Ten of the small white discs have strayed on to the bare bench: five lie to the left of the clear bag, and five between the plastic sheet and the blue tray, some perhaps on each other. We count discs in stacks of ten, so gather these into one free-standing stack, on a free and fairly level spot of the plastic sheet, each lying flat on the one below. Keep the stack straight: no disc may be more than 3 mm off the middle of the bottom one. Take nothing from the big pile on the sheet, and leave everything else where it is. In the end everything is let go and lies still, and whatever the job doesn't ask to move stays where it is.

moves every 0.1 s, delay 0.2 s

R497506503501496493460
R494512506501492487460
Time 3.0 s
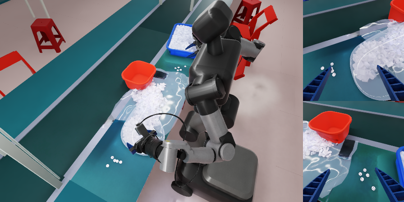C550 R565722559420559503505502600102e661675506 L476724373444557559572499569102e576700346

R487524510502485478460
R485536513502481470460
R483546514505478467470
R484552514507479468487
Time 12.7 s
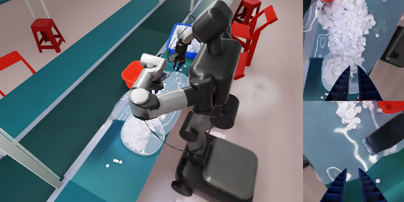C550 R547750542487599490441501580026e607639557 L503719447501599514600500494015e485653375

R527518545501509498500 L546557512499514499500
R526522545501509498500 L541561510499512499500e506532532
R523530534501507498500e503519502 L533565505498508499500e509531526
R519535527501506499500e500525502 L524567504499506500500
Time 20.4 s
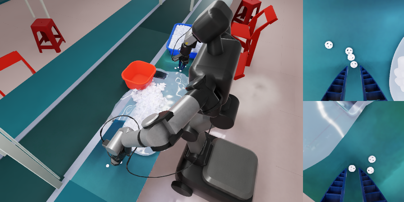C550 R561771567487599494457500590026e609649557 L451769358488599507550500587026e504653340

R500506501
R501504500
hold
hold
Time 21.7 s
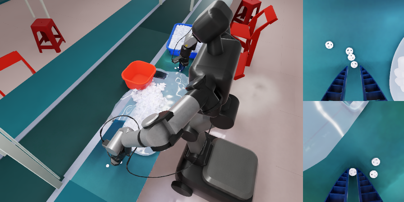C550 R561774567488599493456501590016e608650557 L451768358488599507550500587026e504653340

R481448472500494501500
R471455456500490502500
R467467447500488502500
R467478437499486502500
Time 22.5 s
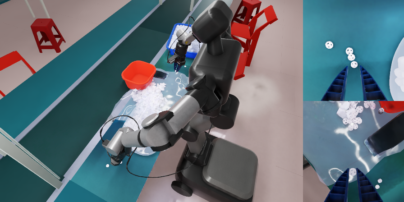C550 R545749535488599491438499579016e604644557 L451768358488599507550500587026e504653340

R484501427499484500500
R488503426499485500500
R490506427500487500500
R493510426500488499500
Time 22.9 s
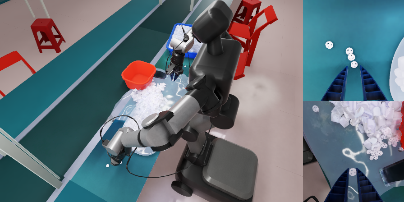C550 R538749506491599489424500565016e588660555 L451768358488599507550500587026e504653340

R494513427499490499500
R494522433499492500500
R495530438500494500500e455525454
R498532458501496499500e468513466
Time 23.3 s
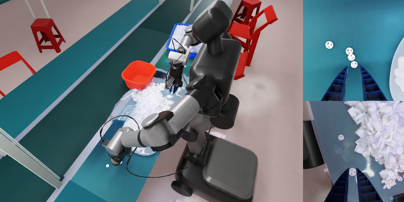C550 R534754477492599488416500554016e566675543 L451768358488599507550500587026e504653340

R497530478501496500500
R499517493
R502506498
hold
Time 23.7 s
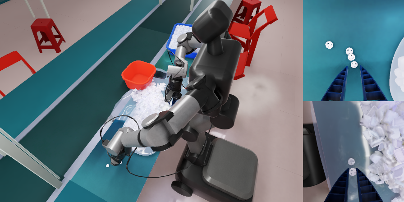C550 R533766462493599488413500550016e556682531 L451768358488599507550500587026e504653340

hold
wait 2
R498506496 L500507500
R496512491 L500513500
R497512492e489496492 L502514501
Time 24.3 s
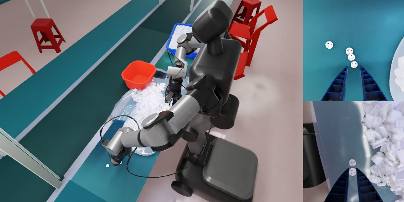C550 R533767462493599488413500550016e555683530 L451769358488599507550500587026e504653340

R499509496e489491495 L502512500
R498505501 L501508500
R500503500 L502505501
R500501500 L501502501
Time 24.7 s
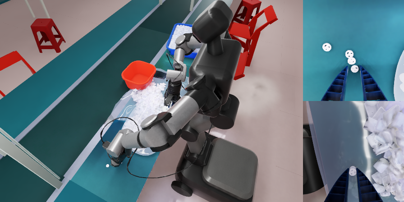C550 R532771460493599488413500550016e553682527 L450773358488599507550500587026e503656341

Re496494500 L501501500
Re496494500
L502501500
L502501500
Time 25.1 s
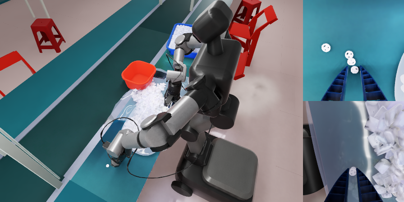C550 R532772459493599488413500550016e552681527 L450774358488599507550500587026e503657341

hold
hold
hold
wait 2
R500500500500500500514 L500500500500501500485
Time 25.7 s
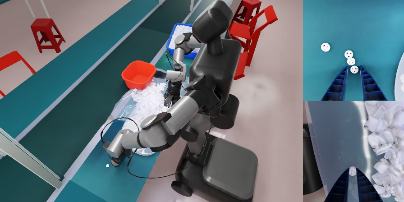C550 R532772460493599488413500550016e551681527 L451774358488599507550500587026e503657341

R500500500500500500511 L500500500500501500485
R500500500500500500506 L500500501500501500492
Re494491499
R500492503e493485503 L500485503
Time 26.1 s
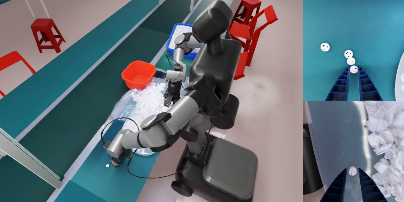C550 R532772460493599488413500550027e551680527 L451774358488599507550500586016e503656341

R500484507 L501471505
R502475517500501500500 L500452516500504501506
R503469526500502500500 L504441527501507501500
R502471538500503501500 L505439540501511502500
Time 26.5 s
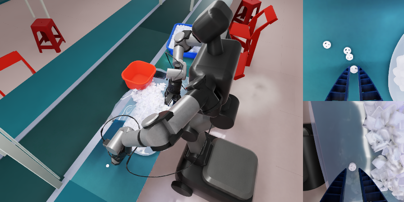C550 R533767462494599488413500550027e551675529 L452766359489599506551500586016e504651340

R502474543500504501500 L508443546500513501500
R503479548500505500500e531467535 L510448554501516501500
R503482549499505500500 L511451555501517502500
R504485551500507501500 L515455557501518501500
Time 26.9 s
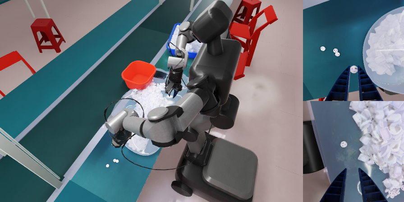C550 R534756477493599488415500553027e559664542 L456743376491599508564500577016e508640338

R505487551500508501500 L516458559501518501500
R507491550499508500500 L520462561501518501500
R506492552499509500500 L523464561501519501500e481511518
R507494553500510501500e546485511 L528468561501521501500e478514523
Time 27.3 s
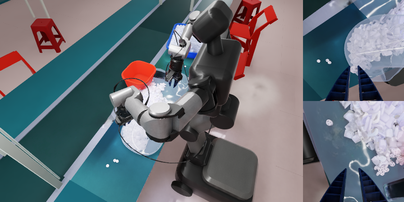C550 R536751498492599488419500559027e575653553 L463726398493599510581500559016e505638342

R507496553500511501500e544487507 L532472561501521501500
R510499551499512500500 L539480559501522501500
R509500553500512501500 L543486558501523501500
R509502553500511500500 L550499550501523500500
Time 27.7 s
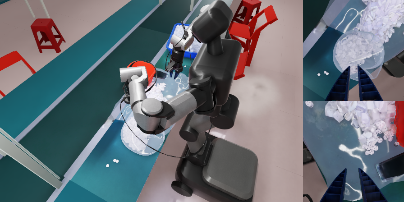C550 R539748519490599488427500569027e592646558 L476714423496599512594500534016e495642352

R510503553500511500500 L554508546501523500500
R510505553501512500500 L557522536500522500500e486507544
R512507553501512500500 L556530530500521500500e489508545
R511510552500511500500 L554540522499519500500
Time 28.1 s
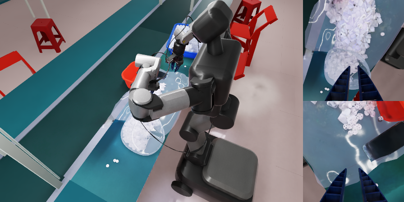C550 R542749540488599490438500578027e602641558 L496716443500599514600500502016e487647370

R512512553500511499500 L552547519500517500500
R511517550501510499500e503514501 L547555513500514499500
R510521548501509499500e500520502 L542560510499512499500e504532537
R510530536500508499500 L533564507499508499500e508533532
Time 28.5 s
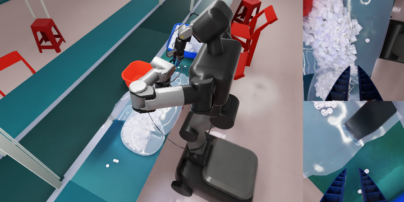C550 R547753561487599492449500586027e605641558 L517733453502599514597501477016e484656387

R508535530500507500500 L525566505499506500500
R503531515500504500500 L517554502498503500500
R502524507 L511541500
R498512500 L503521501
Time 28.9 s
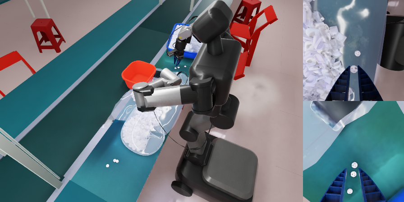C550 R550764575488599494456500590027e604650558 L529758457504599514594501467016e487670399

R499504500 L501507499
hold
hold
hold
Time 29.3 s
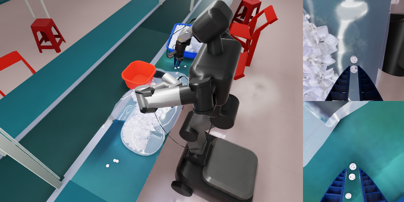C550 R551769576488599494457500590027e602653558 L531765457504599513594500466016e489675401

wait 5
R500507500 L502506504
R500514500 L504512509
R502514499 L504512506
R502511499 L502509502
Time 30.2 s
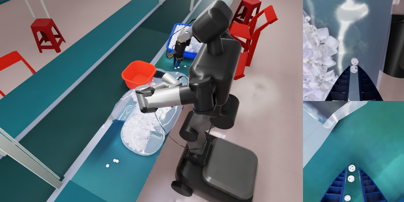C550 R550771576487599494458500591027e601654558 L531767459504599513594500466016e489676402

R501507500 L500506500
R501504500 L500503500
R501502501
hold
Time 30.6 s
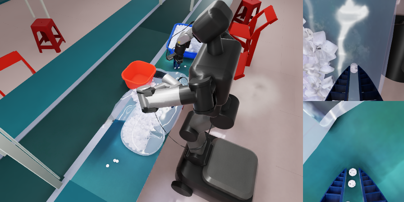C550 R550774576487599494458500591027e600657557 L532770460504599513594500466016e491678403

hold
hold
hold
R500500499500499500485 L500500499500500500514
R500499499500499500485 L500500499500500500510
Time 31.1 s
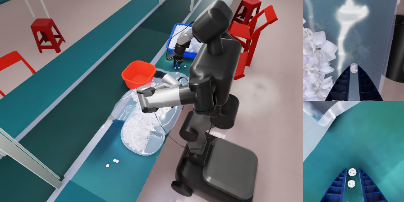C550 R550775576488599494458500591027e600658557 L532770460504599513594500466016e491679403

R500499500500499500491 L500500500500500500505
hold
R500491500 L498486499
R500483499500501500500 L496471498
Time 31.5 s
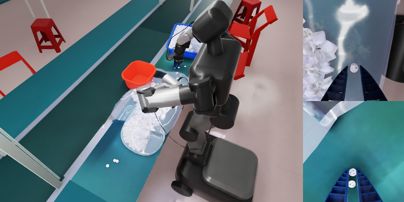C550 R550775576488599494457500590016e600657557 L532770460504599513594500466026e490678403

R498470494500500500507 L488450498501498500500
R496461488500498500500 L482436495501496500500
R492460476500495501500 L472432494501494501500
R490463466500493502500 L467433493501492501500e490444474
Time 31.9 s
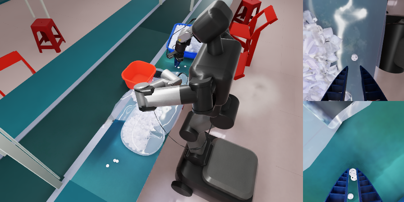C550 R550766574488599494457501591016e603652558 L530756458506599512595499468026e487669400

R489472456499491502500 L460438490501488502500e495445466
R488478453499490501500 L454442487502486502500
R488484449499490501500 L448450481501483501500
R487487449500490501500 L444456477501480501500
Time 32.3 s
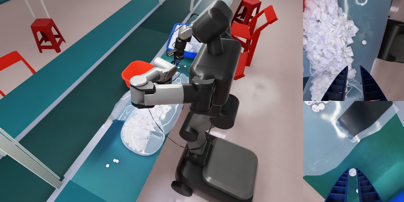C550 R547754560487599492450500586016e606643558 L516730453504599513598499482026e484649388

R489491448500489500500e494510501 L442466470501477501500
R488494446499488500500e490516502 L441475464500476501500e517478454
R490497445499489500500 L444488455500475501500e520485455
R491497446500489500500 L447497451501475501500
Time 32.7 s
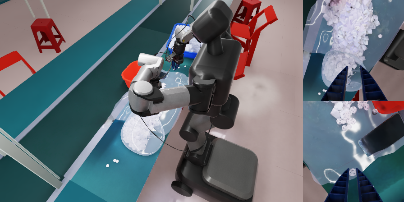C550 R542749540488599491438500579016e604644558 L494714442499599514599499511026e488638368

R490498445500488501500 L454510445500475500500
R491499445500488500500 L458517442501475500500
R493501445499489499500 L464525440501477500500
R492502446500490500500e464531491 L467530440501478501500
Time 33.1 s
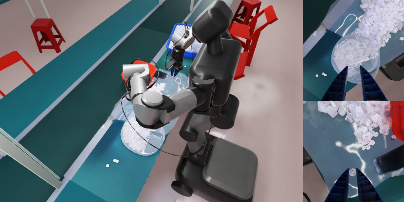C550 R539748518490599490428500569016e595652558 L473715421493599514590500545026e497635351

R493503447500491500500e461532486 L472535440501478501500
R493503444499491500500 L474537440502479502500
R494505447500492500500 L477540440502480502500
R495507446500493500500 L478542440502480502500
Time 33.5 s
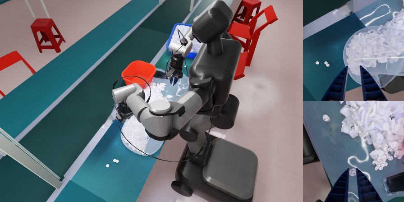C550 R536750497492599489420500560016e580663553 L459727398486598514571500570026e506635341

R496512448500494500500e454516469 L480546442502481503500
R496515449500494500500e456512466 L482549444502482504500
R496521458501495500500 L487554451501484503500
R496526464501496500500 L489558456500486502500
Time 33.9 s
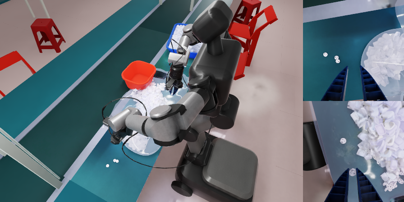C550 R535754475493599488416500554016e563673542 L450744375477596514549499587026e509638337

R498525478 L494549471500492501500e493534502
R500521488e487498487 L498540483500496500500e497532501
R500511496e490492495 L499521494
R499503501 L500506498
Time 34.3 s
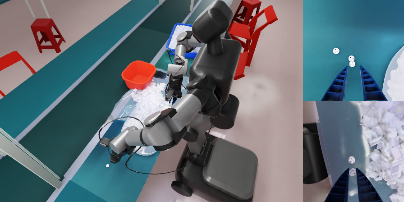C550 R533763462493599488414500550016e554679531 L445765360472595510535500594026e506648338

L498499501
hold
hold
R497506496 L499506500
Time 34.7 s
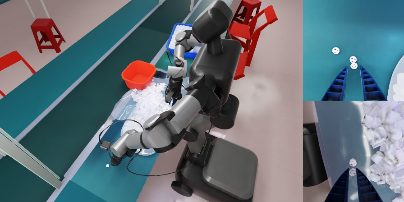C550 R533765462493599488413500550016e552678530 L445768359472595510534500594026e506652338

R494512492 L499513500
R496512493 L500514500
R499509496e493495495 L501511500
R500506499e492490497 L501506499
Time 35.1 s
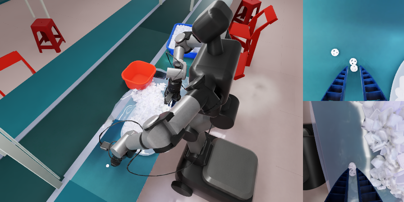C550 R532767460493599489413500550016e551679528 L445770360472595511534500594026e506653339

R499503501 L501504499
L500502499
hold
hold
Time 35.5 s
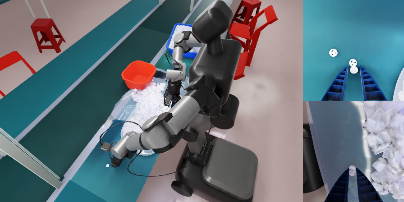C550 R532770460493599489413500550016e549677526 L445773360472595511534500594026e505655339

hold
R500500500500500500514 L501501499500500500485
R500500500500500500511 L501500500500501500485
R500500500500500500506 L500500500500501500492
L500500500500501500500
